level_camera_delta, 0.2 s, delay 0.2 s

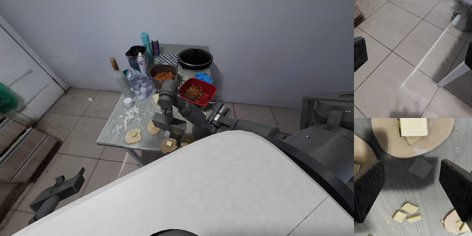R -32 642 333, 3 99 10, -94 0 35, 53. L -584 738 129, -34 65 68, 89 0 45, 94. Base. Head -27 55. Camera 715, 0 82 57, 100 0 0

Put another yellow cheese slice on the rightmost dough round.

R499501501499502501501 L500500500500500500500 B500500500 E501500
